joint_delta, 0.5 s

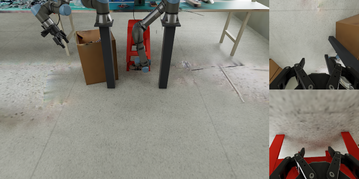R joints -4 -224 -61 18 45 -96, 341 -5 -688, 69 1 -72, -1 100 0, 87. L joints 58 -118 -121 -47 114 55, -359 557 -50, 0 -45 -89, 100 0 0, 88. Camera -1612 -3 553, 76 2 -64, 1 -100 -1

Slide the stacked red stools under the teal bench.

R445491541522504423501
